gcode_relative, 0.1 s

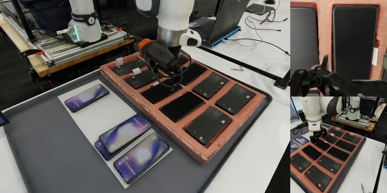R 591 -72 69, -1 -5 -100, -99 11 0, 88. Camera 858 -480 466, -47 54 -69, 74 67 2

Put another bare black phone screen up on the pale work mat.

G91 G1 X0.5 Y-0.5 Z-3.9
